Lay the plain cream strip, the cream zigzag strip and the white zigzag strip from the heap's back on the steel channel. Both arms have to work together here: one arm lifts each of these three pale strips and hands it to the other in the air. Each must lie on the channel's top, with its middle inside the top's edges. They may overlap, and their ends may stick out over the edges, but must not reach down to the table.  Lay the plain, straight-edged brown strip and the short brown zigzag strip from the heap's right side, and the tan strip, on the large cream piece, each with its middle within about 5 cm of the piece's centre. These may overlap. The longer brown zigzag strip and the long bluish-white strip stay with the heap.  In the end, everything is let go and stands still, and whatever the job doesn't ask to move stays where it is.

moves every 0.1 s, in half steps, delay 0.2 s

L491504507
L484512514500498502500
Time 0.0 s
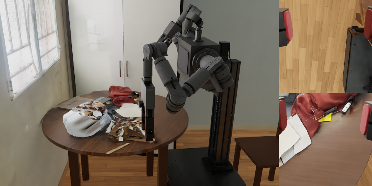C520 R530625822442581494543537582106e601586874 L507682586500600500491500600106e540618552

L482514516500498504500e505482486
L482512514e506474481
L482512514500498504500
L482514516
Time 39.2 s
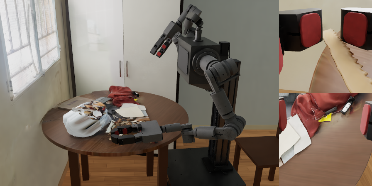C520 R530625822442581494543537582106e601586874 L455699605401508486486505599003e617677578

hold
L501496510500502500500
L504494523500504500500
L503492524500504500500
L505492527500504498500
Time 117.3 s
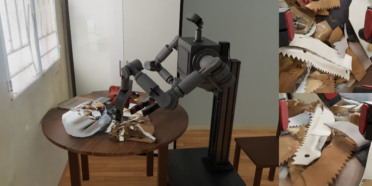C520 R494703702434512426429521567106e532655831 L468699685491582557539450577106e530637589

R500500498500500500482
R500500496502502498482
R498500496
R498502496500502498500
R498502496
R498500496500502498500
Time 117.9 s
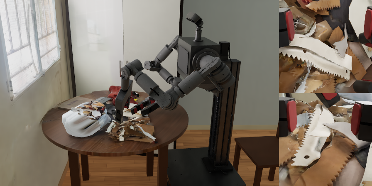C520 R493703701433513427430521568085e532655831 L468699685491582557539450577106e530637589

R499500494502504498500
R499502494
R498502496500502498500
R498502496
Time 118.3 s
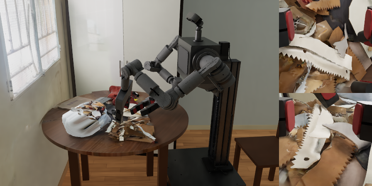C520 R493703700432514428431522570088e532656829 L468699685491582557539450577106e530637589

R498502496500502498500
R498500496502502498484
R498500496502502498484e494502483
R498502496e494504483
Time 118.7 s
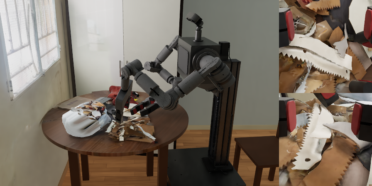C520 R492703699431515429433522571077e532657828 L468699685491582557539450577106e530637589

R499500494500504498500
R500502496
R500500496
R498502496502502498500
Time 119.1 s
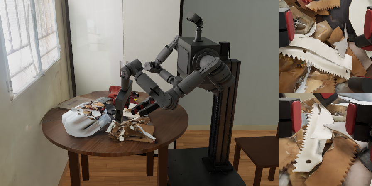C520 R492703699430516431434523572071e532658825 L468699685491582557539450577106e530637589

R499502494
R498502496500502498500
R498502496500504498500
R498500496e496502483
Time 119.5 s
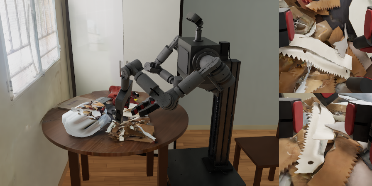C520 R492703698429517432436523573066e532658824 L468699685491582557539450577106e530637589

R500500496502502498485e492500483
R498502496502502498485
R501502494500502498507
R498502496
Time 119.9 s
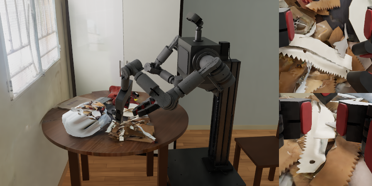C520 R492704697428519434438523575055e532659821 L468699685491582557539450577106e530637589

R496502496502502498500
R498502496502504498500
R500502496
R501502494500502498505
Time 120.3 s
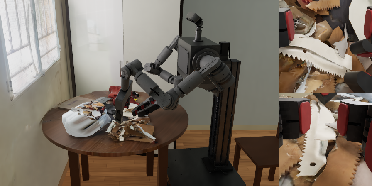C520 R491704696427520435439523576046e532660820 L468699685491582557539450577106e530637589

R498502496500504498500e496502481
R500502496e494500481
R500504496
R498504498
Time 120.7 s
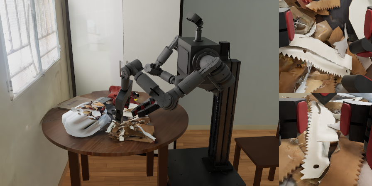C520 R491704695425521437441524577053e532661817 L468699685491582557539450577106e530637589

R500504498
R500504498
R500504498
R500506498
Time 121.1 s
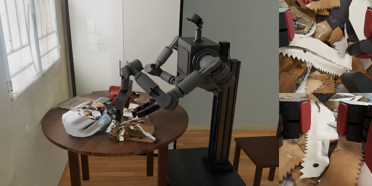C520 R491705695425521437442524578048e532661816 L468699685491582557539450577106e530637589

R500506500
R500504500
R500504498e493496491
R500504498e493496491
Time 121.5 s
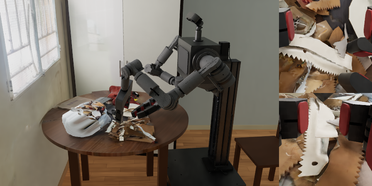C520 R490706695425521437442524578048e532661815 L468699685491582557539450577106e530637589

R500504500
R500506500
R500506500
R500504500
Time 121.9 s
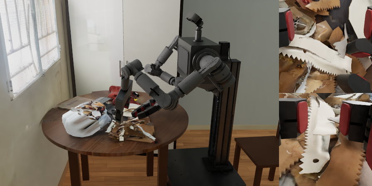C520 R491707694425521437441524577054e532661814 L468699685491582557539450577106e530637589

hold
R500504500
R500506500
R500506500
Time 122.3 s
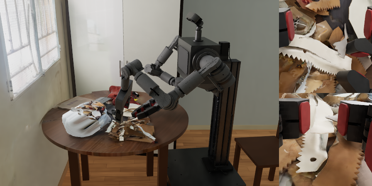C520 R490708695425522437442524578046e532661814 L468699685491582557539450577106e530637589

R500504498
hold
R502502500
R500504500
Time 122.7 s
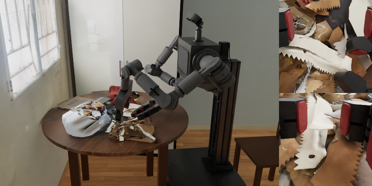C520 R490709695425522437442524578054e532661814 L468699685491582557539450577106e530637589

R500504500e493496493
R500504500e493496493
R500504498
R500506500
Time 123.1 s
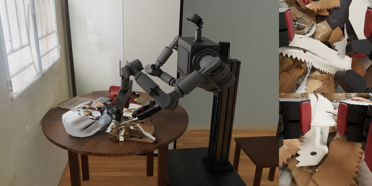C520 R491710694425521437441524577047e532662813 L468699685491582557539450577106e530637589

R500504500
R500504500
R500504500
R500504500
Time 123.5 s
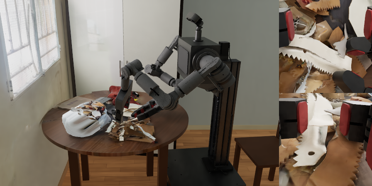C520 R490710695425521437442524578051e532661813 L468699685491582557539450577106e530637589

R500506500
R502504500
hold
hold
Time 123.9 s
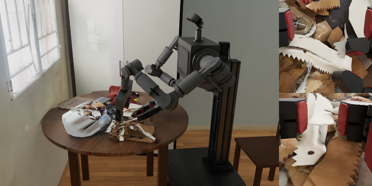C520 R490711694425521437441524577051e532662813 L468699685491582557539450577106e530637589

hold
hold
hold
hold
